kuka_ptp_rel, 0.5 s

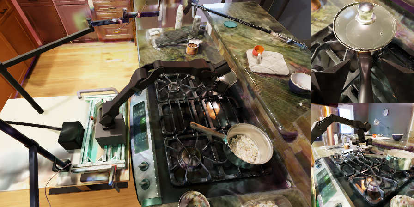R joints 4 133 122 -48 -24 -36, 112 -562 342, 44 -44 -78, -69 -72 2, 60. Camera -496 -200 1019, 60 -6 -80, -10 -99 0

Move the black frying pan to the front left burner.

PTP_REL {A1 1.41, A2 4.71, A3 -1.57, A4 6.68, A5 0.70, A6 2.30}
GRIP(60.0)
